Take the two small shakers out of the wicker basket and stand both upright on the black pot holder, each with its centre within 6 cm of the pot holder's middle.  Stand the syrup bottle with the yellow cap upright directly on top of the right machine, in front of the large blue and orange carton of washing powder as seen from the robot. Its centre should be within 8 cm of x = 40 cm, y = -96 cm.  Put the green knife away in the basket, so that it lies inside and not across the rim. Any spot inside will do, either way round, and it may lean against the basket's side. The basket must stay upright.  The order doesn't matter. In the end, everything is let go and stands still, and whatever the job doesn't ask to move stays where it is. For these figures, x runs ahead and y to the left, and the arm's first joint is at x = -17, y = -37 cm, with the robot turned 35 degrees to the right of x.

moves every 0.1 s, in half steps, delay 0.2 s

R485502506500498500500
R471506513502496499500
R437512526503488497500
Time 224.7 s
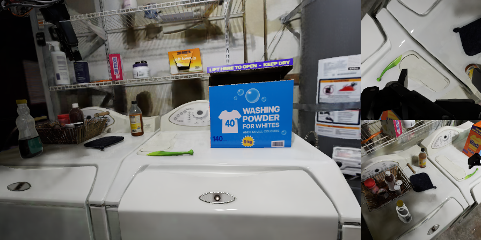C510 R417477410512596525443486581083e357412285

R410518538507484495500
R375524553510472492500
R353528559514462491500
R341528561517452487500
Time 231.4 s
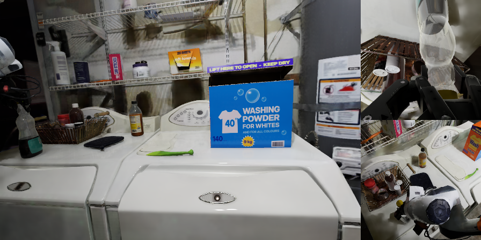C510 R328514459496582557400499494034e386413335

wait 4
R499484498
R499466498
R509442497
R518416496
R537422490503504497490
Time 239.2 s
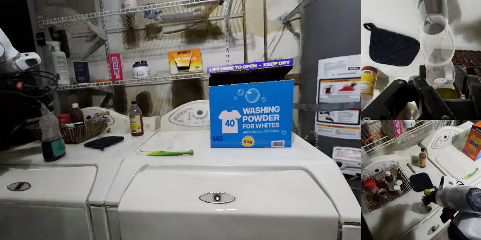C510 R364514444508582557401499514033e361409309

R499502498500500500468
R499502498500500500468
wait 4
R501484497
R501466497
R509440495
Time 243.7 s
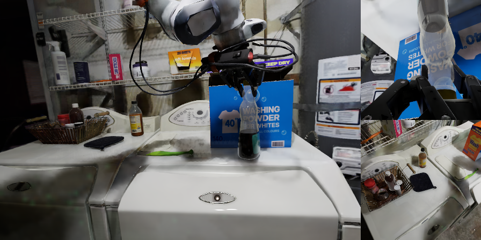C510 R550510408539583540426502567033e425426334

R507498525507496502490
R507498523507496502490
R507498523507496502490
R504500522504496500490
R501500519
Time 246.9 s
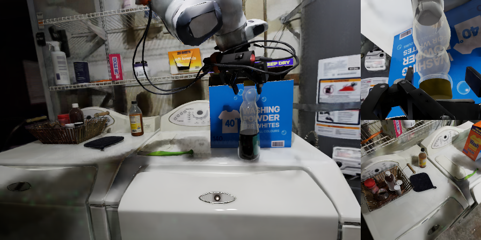C510 R550507411538581544424500565068e424426333

R427426463498500505492
R391456494496500508494
R364482519495502508500
R337510548493502509500
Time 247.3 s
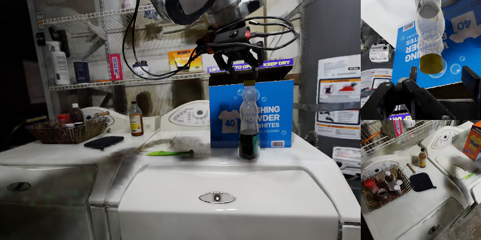C510 R544495406539580545424501565060e416419328

R326524565495504508500
R323530570494504507500
R325530569496506506500
R329528568496506506500
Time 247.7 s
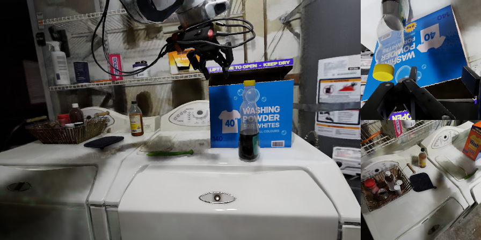C510 R520497416535584542423500564060e406413324

R332526569496506506500
R332524571496506506500
R335524572494506507500
R337524573494506507500
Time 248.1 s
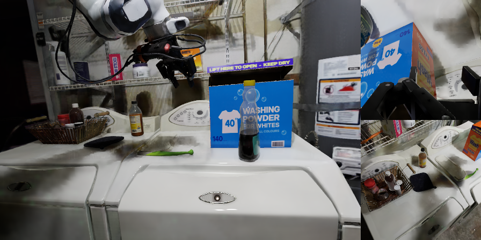C510 R493502427532586539423500564060e398411322

R338524575494506507500
R340524575492506507500
R341526572490506508500
R341526572490506508500
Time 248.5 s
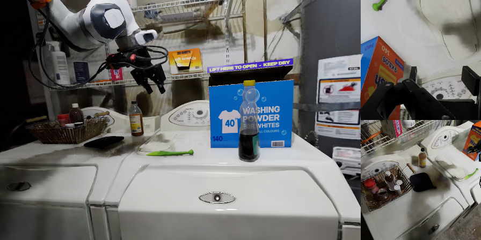C510 R468506440530588537423500564060e393410323

R344526575490508508500
R346528579488508509500
R350530584488508507500
R353530593488508507500
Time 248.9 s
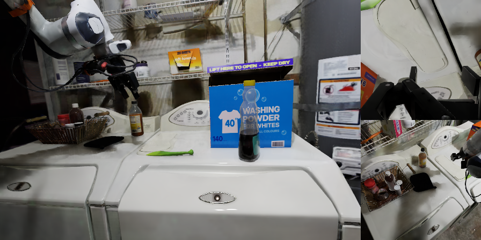C510 R441510450526591534423499564060e390410325

R353532598488508507500
R354534601488508507500
R353534604489508506500
R352534606489508504500
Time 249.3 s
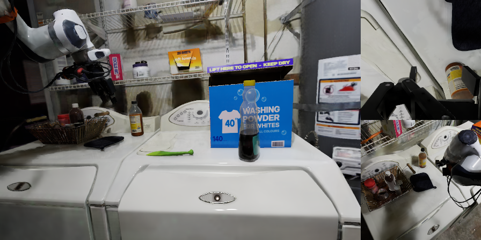C510 R416514461522593529423498564060e387412332

R352536606489508504500
R350536607489508504500
R349536610491508503500
R351536611493508503500
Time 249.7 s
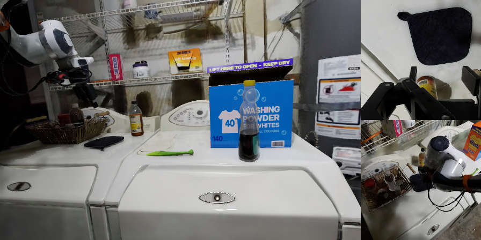C510 R391518472519595525423498564060e385418343

R353538610493508503500
R368536603492508501500
R380534596494508500500
R402530586496508500500
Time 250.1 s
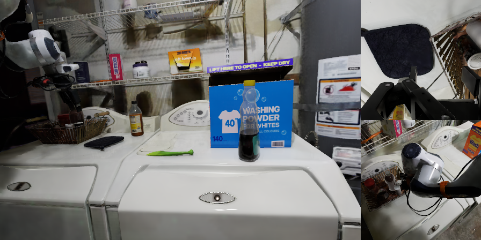C510 R367522484516596522423498563060e380426356

R420526577496508500500
R444520561497510499500
R461516551497510497500
R480512537497508497500
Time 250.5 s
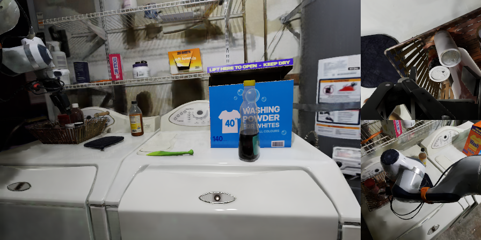C510 R352525493515597521423498563060e375435365

R493508528499508496500
R499506522499508496500
R504506516499508496500
R502506512499508496500
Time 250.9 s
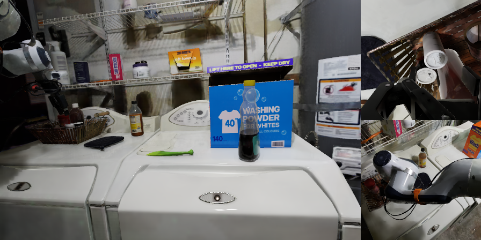C510 R349526496515597521423498564060e373440368

R502506510499508496500
R500504511499506498500
R500500511
R502496510
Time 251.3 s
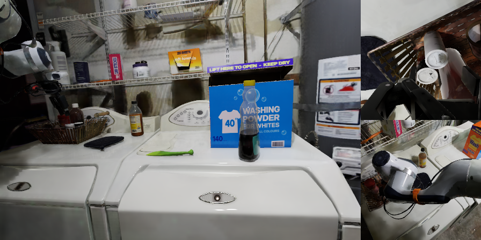C510 R350527496517597519425500566060e372441369

R502494506
R501494502
hold
hold
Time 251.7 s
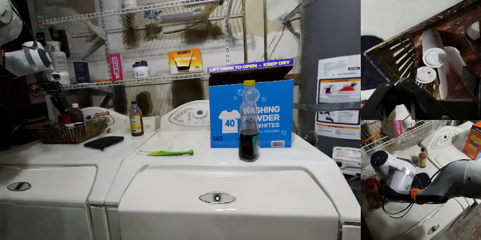C510 R350527498517597520425500567060e372443370

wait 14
R503512501
R504528505
R505552509
R506570515
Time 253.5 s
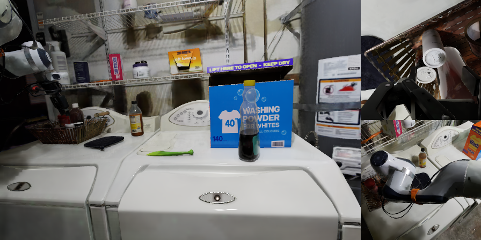C510 R350527497517597519425501566060e372443370

R504576522
R503576526
R502564527
R499552526
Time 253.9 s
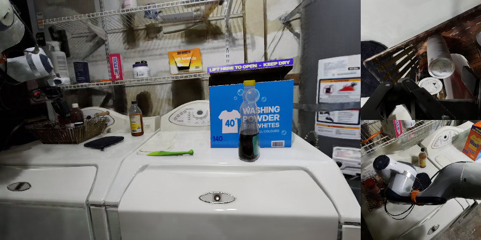C510 R351536496518597517425502566060e372445372

R498540524
R498532524507500502500
R498522522507500502500
R498516522
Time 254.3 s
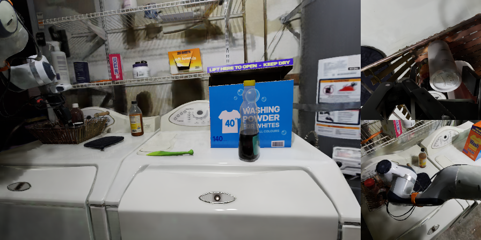C510 R351542497518597517425502566060e372448373

R497512520
R497510520
R497510520
R497510520
R498510518
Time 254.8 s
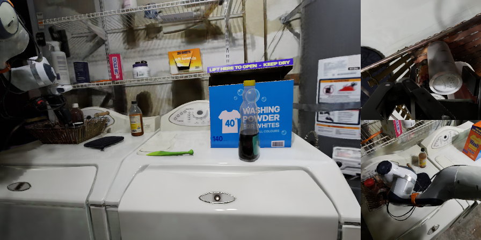C510 R351543497517597518425501566060e372448374

R499508513
R500504511
R498500507
R500498504
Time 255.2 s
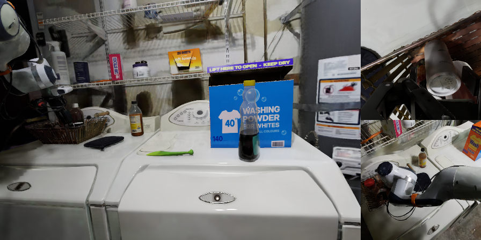C510 R351544499517597520425500566060e372449374

hold
hold
hold
hold
